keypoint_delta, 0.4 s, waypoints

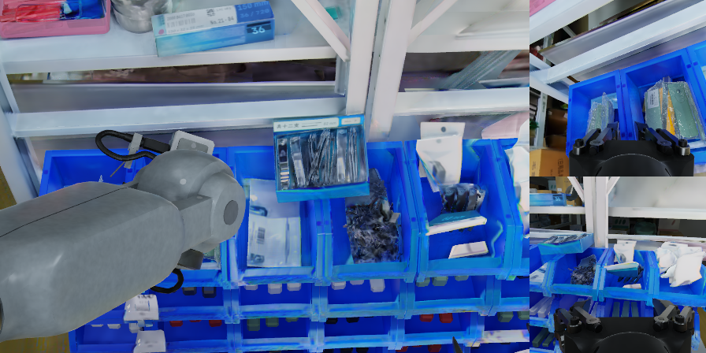R 264 884 405, -16 27 95, 98 -3 17, 89. L -156 853 557, -31 79 53, 92 39 -6, 25. Camera 968, 0 81 58, 100 0 0

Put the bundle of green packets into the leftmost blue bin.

L548519496502501498495496501
